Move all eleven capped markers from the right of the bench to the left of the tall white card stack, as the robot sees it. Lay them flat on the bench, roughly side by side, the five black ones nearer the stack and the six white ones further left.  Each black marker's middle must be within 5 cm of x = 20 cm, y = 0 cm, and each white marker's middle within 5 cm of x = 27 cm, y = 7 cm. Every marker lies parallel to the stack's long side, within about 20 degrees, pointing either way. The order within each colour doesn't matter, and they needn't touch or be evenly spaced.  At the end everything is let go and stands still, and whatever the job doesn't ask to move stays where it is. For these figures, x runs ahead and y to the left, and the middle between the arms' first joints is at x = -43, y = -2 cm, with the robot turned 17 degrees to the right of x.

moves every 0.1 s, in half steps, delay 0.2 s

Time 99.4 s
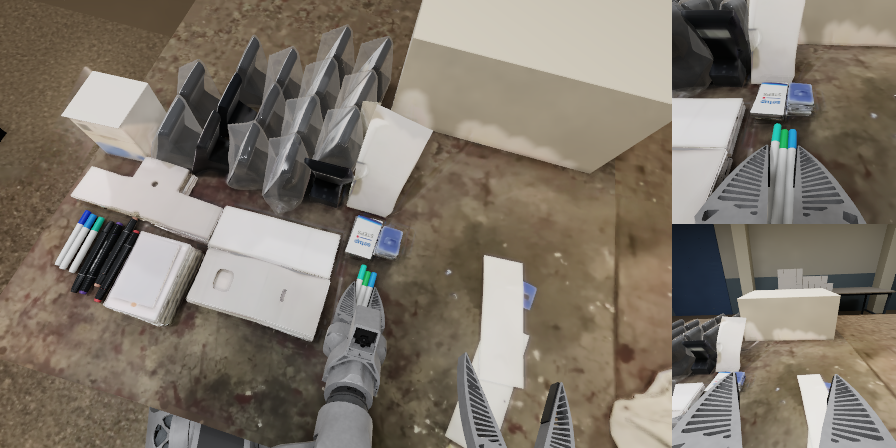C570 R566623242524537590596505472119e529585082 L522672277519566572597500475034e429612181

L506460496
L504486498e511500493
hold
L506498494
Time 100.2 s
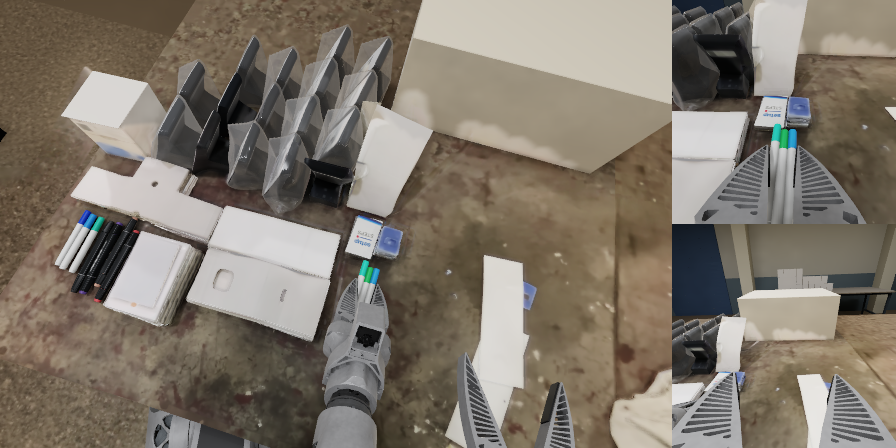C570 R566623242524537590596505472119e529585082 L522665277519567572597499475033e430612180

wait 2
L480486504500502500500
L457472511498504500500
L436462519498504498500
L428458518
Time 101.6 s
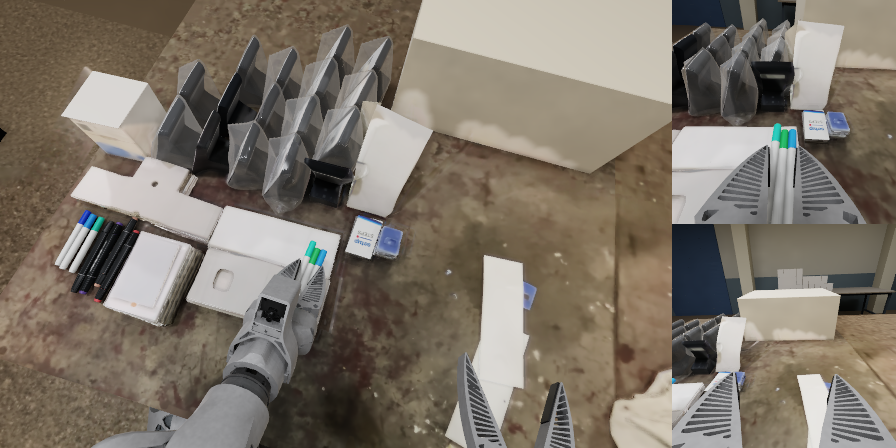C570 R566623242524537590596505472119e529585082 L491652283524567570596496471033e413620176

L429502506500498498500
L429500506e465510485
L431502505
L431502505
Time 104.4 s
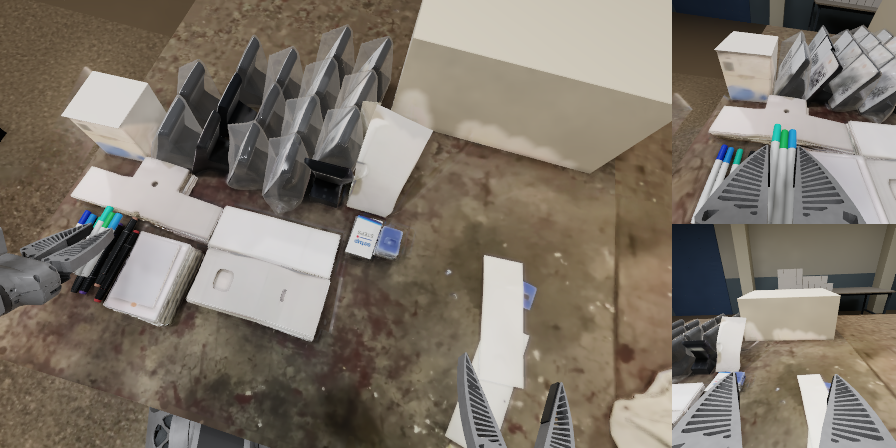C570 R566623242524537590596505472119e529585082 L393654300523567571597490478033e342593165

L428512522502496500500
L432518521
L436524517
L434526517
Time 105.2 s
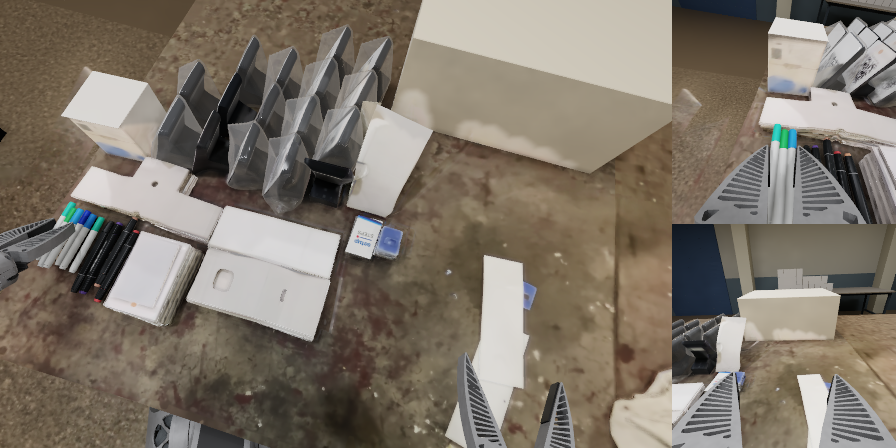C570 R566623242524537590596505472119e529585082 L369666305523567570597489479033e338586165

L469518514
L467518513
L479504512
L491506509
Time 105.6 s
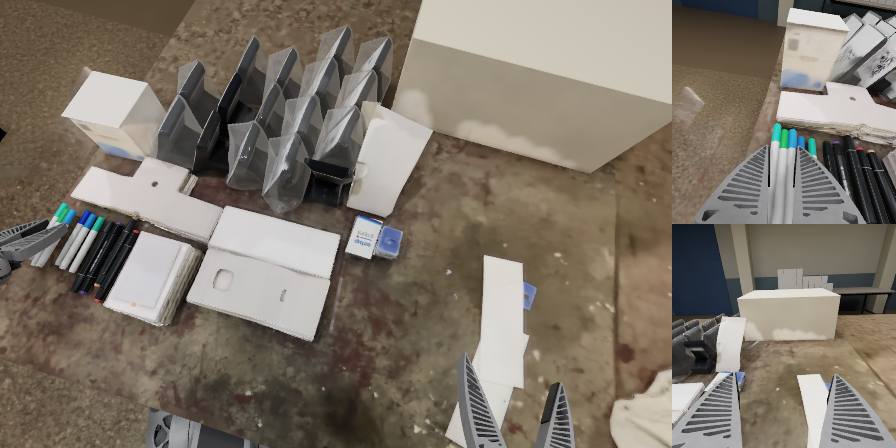C570 R566623242524537590596505472119e529585082 L363670306523567570597489479033e338586166

L497510508
L499512508
L499508508
L499504508
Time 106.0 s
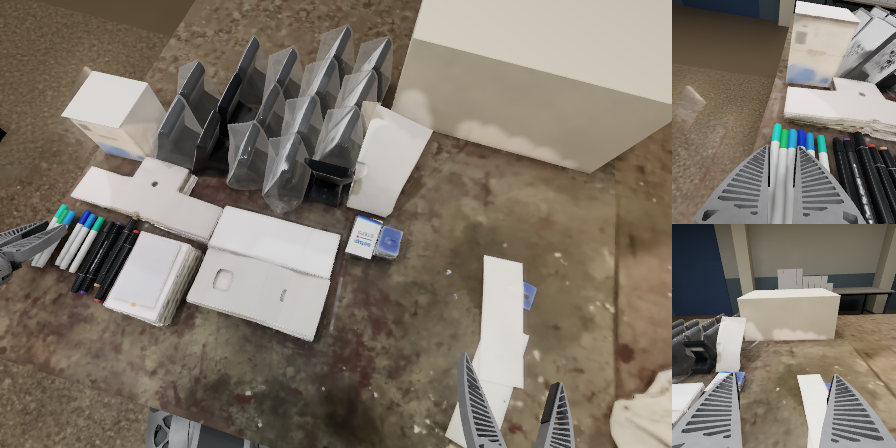C570 R566623242524537590596505472119e529585082 L362674306522567570597489480033e338586167

L500502506
L500500506
L506498504
L510498503
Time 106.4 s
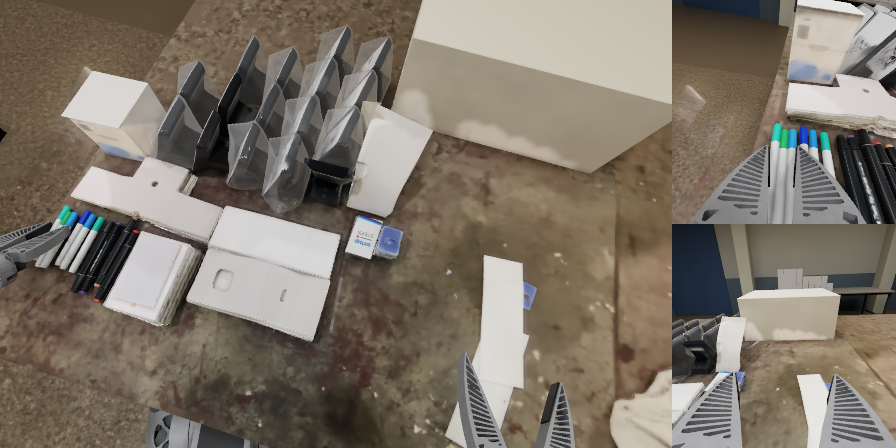C570 R566623242524537590596505472119e529585082 L362676307522567571597489480033e339587167

L510496503
L506496504502498500514
L502494504502498500506
L502496502
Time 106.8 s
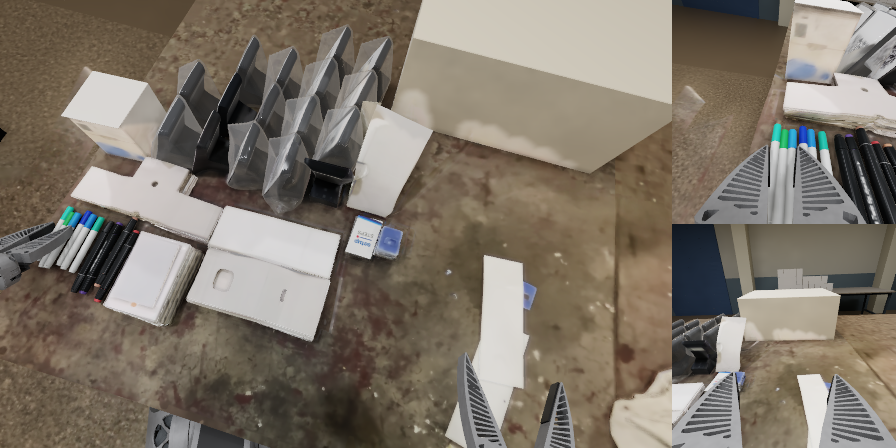C570 R566623242524537590596505472119e529585082 L363676307522567571597489480039e339588167

L502496502
L502494502
L502494502
hold
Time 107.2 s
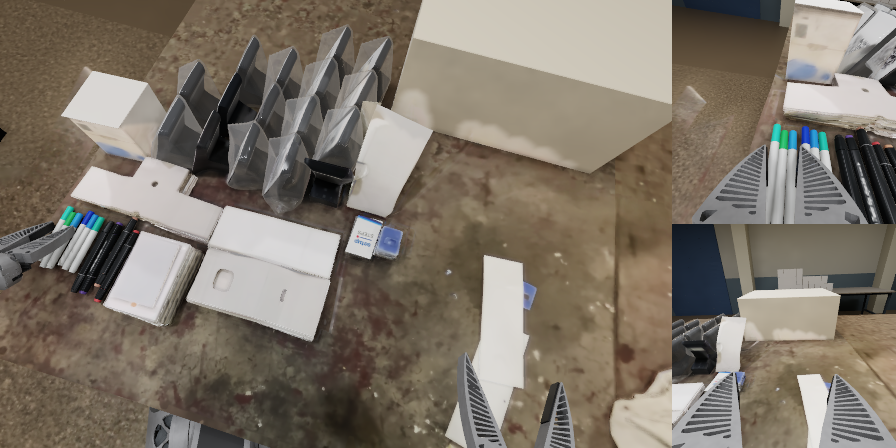C570 R566623242524537590596505472119e529585082 L363676307522567571597489480039e339588167

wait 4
L498478502
L498456502
L509432487500502502512
L520416476498504504512
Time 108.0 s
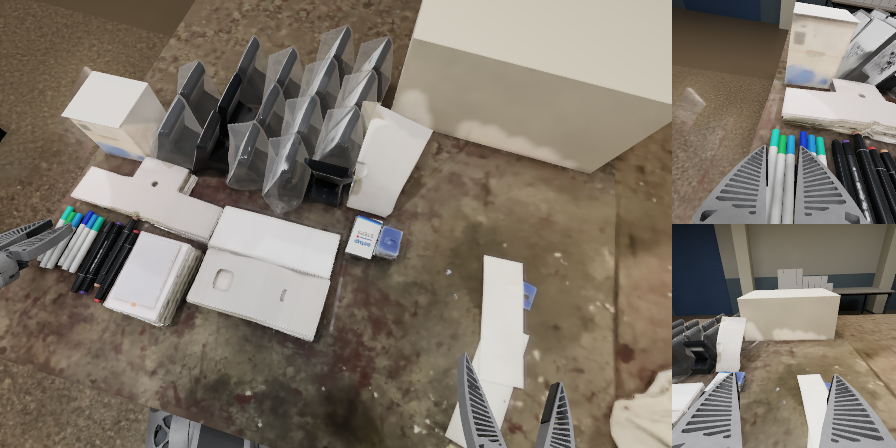C570 R566623242524537590596505472119e529585082 L363671307522566572597489480039e338586166

L536426455495506508532
L547434444497506508527
L553444438495506508538e493498465
L551448436495506510527e496502474
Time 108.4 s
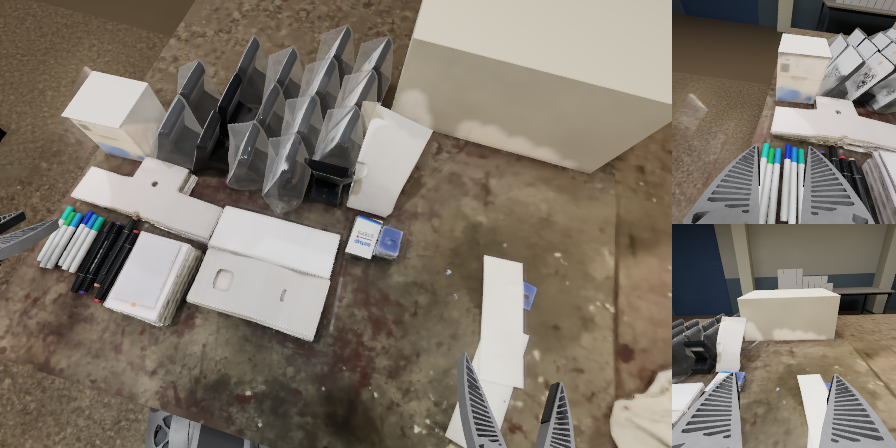C570 R566623242524537590596505472119e529585082 L370652302522566572597492478073e335582161

L546456450496506506527
L537470459496504504516
L518484479498502504508
L509500491e494488498
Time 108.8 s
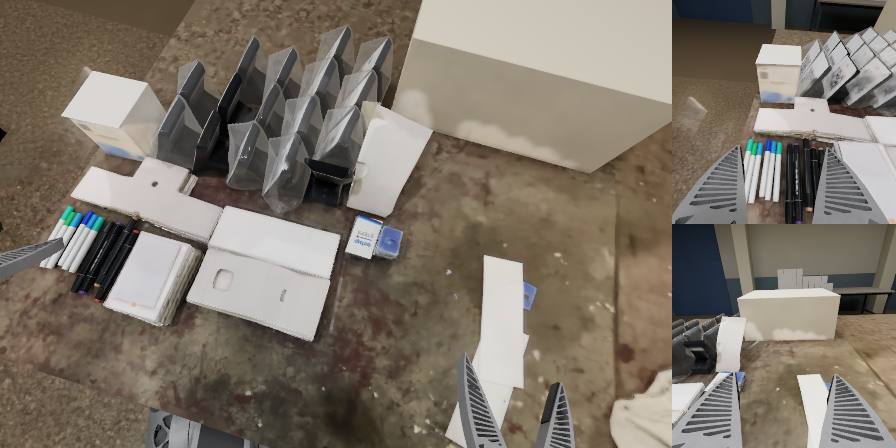C570 R566623242524537590596505472119e529585082 L378642292521569569597496476111e334581157

L502504498e494486500
L496498502
hold
hold
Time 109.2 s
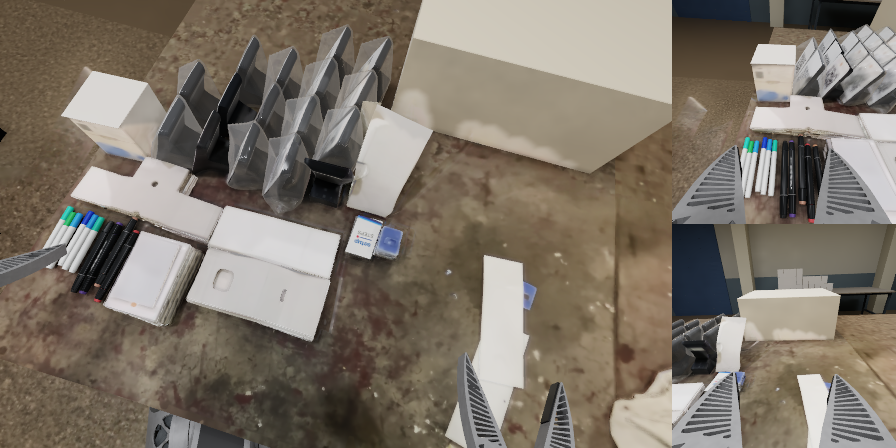C570 R566623242524537590596505472119e529585082 L379642290521570569597496475112e334580156

hold
hold
hold
hold
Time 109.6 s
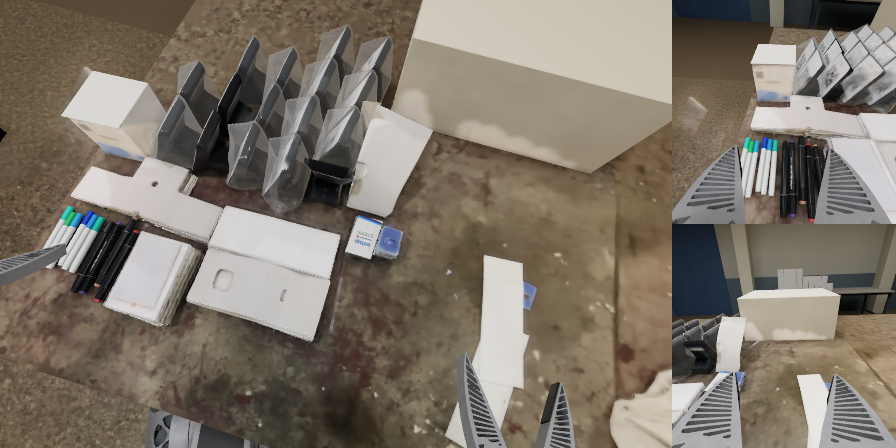C570 R566623242524537590596505472119e529585082 L379642290521570569597496475112e334580156

hold
hold
hold
hold
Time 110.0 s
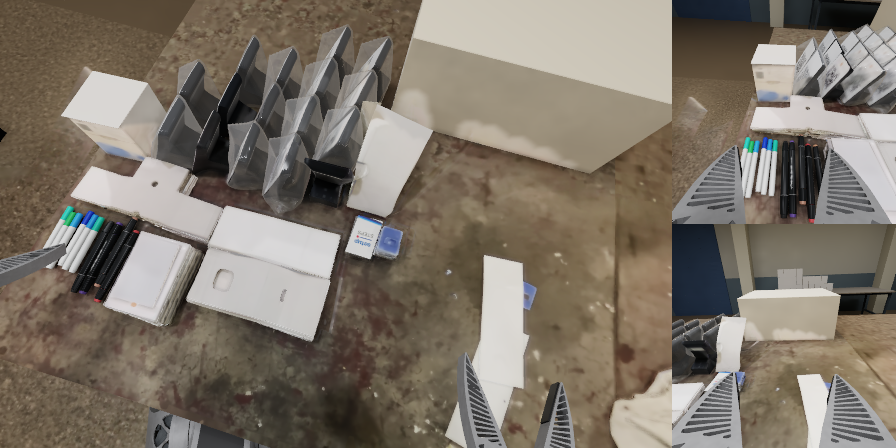C570 R566623242524537590596505472119e529585082 L379641290521570569597496475112e334580157

hold
hold
hold
hold
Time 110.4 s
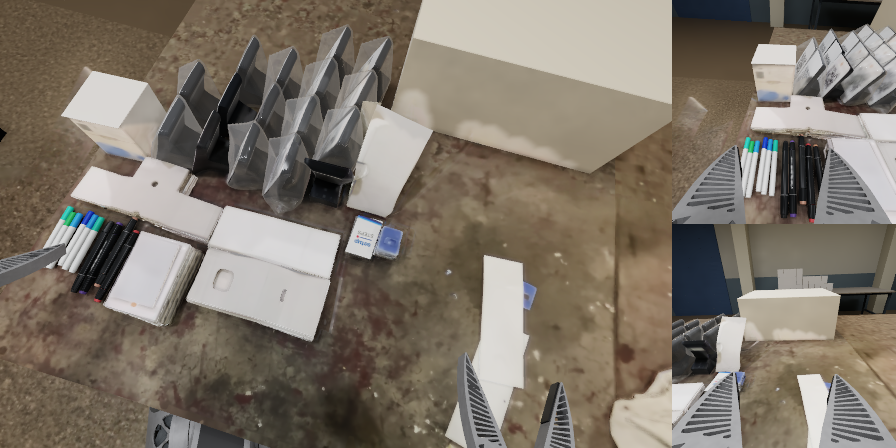C570 R566623242524537590596505472119e529585082 L379642290520570569597496475112e333580157

done
